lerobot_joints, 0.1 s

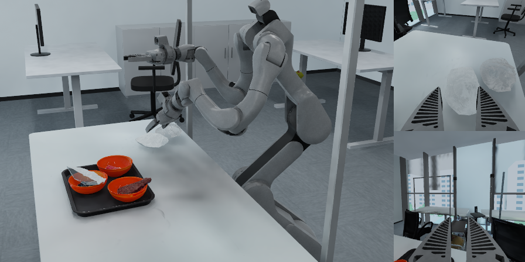R joints -55 -6 25 -149 16 -54 41, 567 -181 462, 87 50 3, 50 -87 0, 35. L joints 24 26 51 -122 -48 66 11, 456 -177 123, 37 -64 -67, -86 -51 0, 82. Base. Camera 535 1901 864, -13 -93 -34, -99 13 0
{"right_j1.pos": -55.2, "right_j2.pos": -6.2, "right_j3.pos": 24.9, "right_j4.pos": -148.8, "right_j5.pos": 16.1, "right_j6.pos": -54.5, "right_j7.pos": 40.9, "right_grip.pos": 29, "left_j1.pos": 23.6, "left_j2.pos": 25.6, "left_j3.pos": 50.7, "left_j4.pos": -122.1, "left_j5.pos": -48.2, "left_j6.pos": 66.2, "left_j7.pos": 10.7, "left_grip.pos": 68, "forward.pos": 0.0, "left.pos": 0.0, "turn_left.pos": 0.0}

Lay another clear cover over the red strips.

{"right_j1.pos": -55.2, "right_j2.pos": -6.2, "right_j3.pos": 24.9, "right_j4.pos": -148.8, "right_j5.pos": 16.1, "right_j6.pos": -54.5, "right_j7.pos": 40.9, "right_grip.pos": 30, "left_j1.pos": 23.5, "left_j2.pos": 25.3, "left_j3.pos": 51.8, "left_j4.pos": -121.0, "left_j5.pos": -47.8, "left_j6.pos": 65.4, "left_j7.pos": 10.7, "left_grip.pos": 69, "forward.pos": -0.1, "left.pos": 0.0, "turn_left.pos": 0.0}
